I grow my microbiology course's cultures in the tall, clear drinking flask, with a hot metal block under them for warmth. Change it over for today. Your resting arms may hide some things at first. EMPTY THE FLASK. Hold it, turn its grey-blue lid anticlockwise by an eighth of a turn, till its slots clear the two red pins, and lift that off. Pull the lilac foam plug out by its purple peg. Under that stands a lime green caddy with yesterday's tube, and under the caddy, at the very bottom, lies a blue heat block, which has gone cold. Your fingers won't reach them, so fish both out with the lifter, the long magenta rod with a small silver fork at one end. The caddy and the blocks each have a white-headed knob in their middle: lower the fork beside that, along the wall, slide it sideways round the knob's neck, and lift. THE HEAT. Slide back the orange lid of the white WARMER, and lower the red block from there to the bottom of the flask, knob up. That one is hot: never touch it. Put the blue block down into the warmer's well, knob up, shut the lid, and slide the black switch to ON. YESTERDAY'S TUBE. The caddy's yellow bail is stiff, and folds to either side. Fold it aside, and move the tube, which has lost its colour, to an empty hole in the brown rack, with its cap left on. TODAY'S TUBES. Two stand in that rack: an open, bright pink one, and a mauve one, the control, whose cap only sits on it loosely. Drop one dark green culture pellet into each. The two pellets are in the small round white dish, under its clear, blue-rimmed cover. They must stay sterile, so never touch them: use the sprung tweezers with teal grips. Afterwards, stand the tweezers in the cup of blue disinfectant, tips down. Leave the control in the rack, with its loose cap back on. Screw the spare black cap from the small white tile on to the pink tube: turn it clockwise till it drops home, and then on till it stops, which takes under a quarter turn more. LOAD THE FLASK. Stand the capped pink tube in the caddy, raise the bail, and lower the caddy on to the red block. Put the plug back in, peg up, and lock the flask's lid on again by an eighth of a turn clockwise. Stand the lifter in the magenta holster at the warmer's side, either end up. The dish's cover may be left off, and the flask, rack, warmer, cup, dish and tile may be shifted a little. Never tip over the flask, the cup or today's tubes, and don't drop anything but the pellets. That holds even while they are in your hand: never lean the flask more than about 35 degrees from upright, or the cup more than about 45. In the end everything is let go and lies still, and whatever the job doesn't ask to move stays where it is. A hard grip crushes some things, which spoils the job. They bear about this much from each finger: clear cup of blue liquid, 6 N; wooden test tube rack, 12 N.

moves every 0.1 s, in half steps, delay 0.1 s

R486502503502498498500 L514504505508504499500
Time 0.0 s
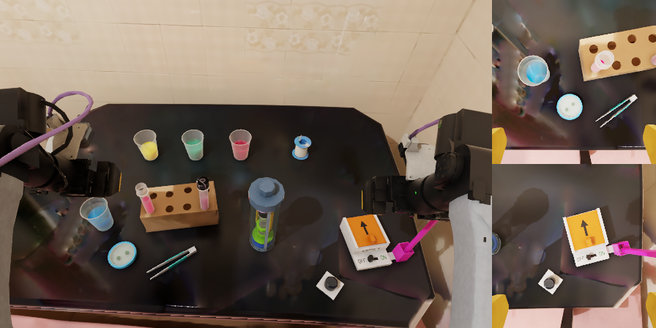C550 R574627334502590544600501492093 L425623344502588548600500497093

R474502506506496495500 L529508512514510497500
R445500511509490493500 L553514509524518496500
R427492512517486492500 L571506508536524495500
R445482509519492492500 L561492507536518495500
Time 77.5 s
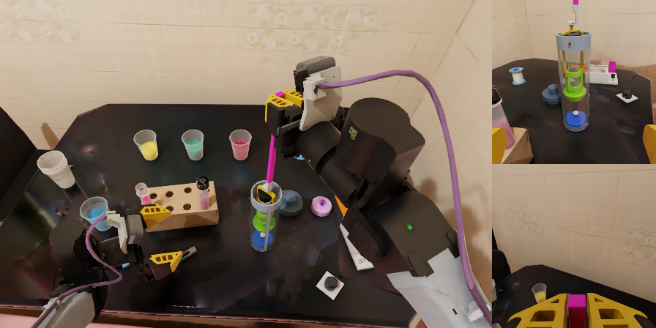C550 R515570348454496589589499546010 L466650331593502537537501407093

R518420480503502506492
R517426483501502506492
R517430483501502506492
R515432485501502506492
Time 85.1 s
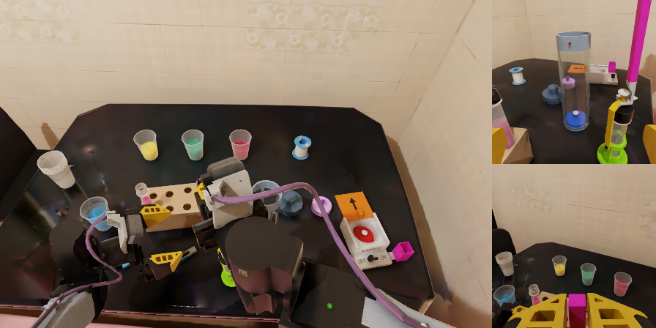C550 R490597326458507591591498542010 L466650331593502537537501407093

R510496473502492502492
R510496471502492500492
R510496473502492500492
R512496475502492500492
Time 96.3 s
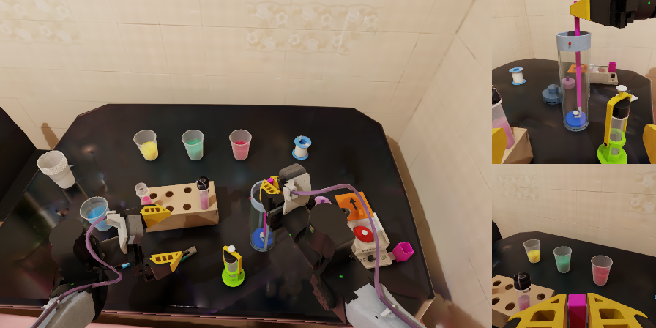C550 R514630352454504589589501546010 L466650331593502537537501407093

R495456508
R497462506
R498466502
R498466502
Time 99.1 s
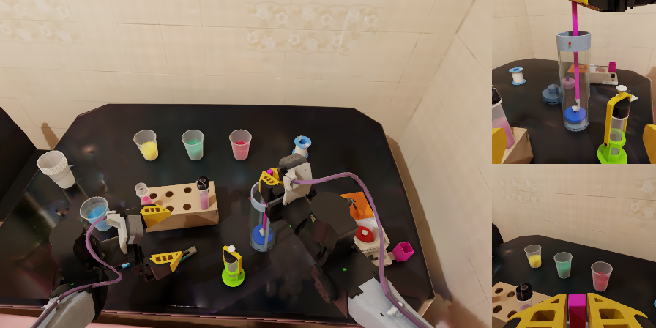C550 R513624352454504589589501546010 L466650331593502537537501407093

R498452498496500498492
R500430496494500497492
R500416496494500497492
R500416496492500495492
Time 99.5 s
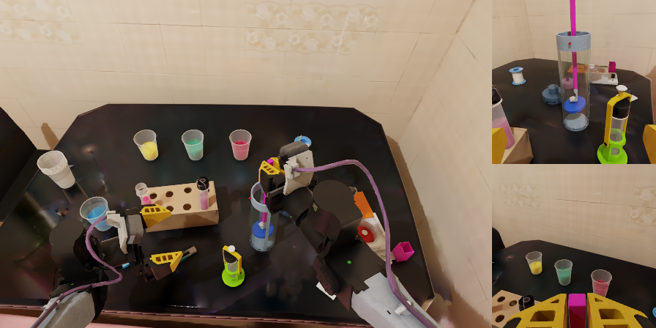C550 R513612353454502589589501546010 L466650331593502537537501407093

R498420496490500495492
R498424496487500493492
R494430501485500493492
R490440505483500491492
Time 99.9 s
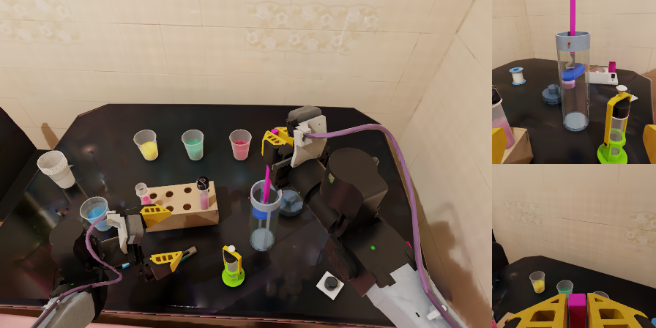C550 R514590351454498589589501546010 L466650331593502537537501407093

R491448507481500490492
R491448509481500490492
R492442505483500491491
R494438501485500491492
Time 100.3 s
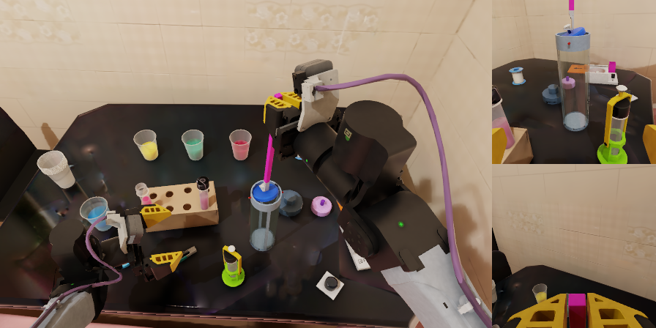C550 R514572351454498589589501546010 L466650331593502537537501407093

R504458480483500491492
R515482463481498490491
R526536450475500486491
R533566445473502484491
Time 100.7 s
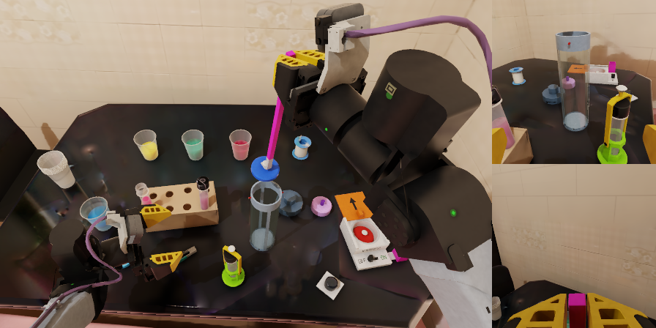C550 R517556345453493588588501547010 L466650331593502537537501407093

R534576447473502486491
R540584450479506488491
R545592458481508492491
R542598472483510491492
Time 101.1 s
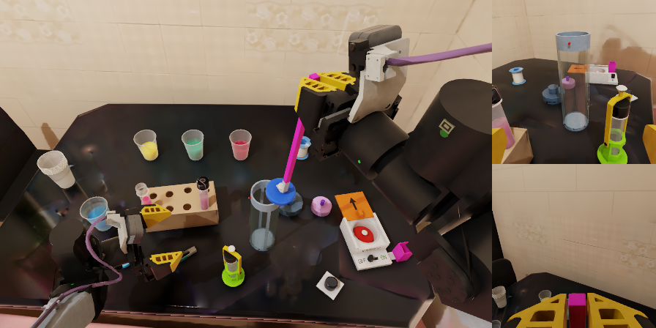C550 R523560332454496589589501546010 L466650331593502537537501407093

R543602486485514491492
R540608497485514493491
R539608505488516495492
R535606515492516497492
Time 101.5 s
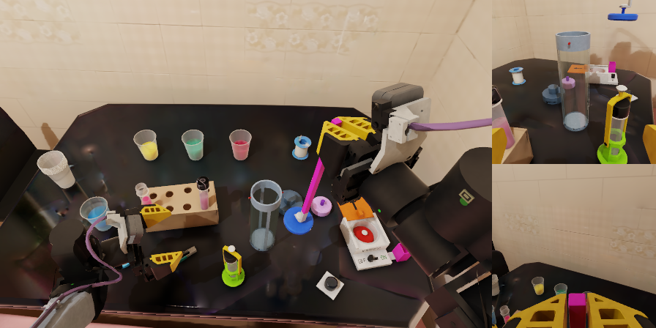C550 R532573327461500592592501539010 L466650331593502537537501407093

R532602519494516499492
R530596523496516498492
R527596532498516498491
R524594540498514498492
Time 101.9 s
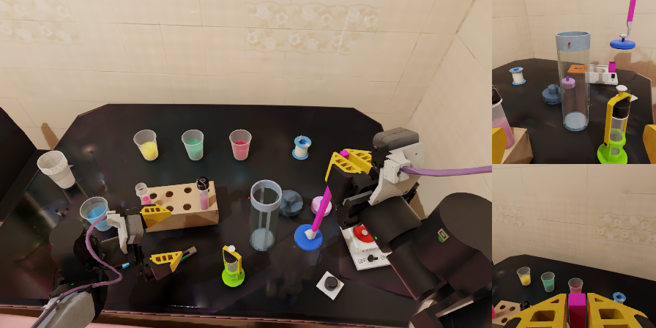C550 R537586328467501595595501533010 L466650331593502537537501407093

R522594544498514500492
R516590551498512500491
R511586555500510500492
R507588560498508498492
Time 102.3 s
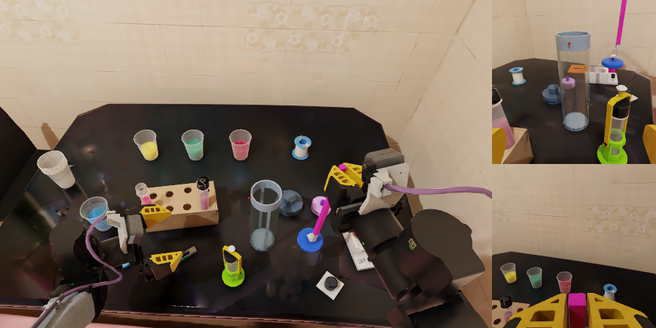C550 R539600334474501596596501526010 L466650331593502537537501407093

R506562546500506498491
R500558550
R497564558500504500492
R496576567
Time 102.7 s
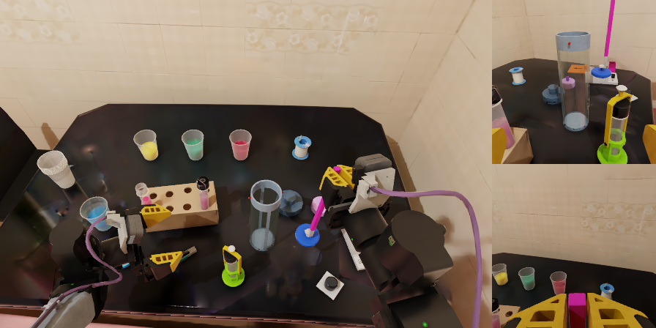C550 R540606340476497597597501524010 L466650331593502537537501407093

R490586571494504499491
R484580572494502499491
R487562557
R491560539498500498492
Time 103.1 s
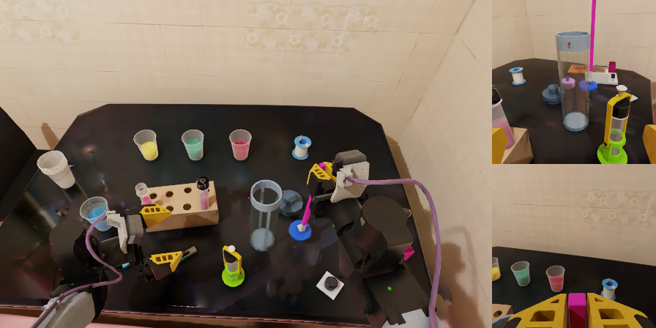C550 R537618352476503597597501524010 L466650331593502537537501407093

R496566524
R497574514494500499492
R497580510490500497492
R499552506492500497491
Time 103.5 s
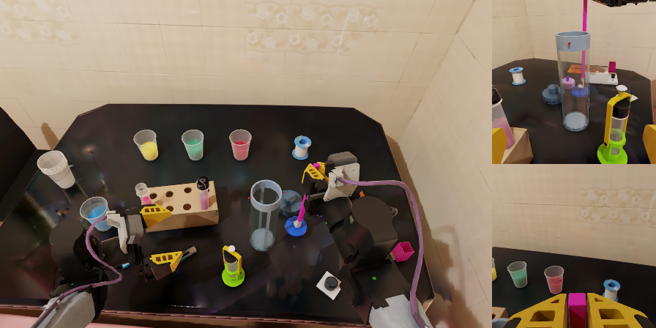C550 R537623354476501597597501524010 L466650331593502537537501407093

R500524504496500498492
R500528504494500499492
R498540504492500497492
R499548506490500497492
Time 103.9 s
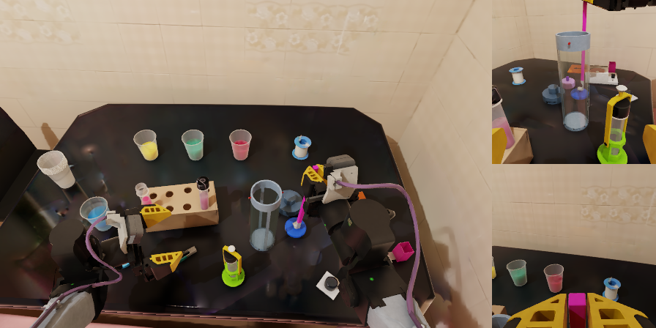C550 R537623354476500597597501524010 L466650331593502537537501407093

R499556506488500497492
R499564506486500497492
R499566506486500495491
R499564506486500497492
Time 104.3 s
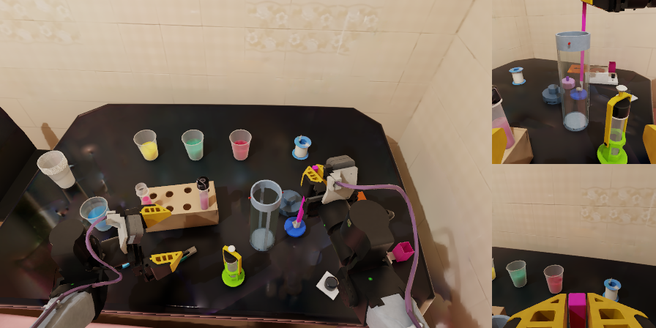C550 R537625355476500597597501524010 L466650331593502537537501407093

R499560508488500497492
R499556508488500497492
R499552506488500497492
R498550504488500497492
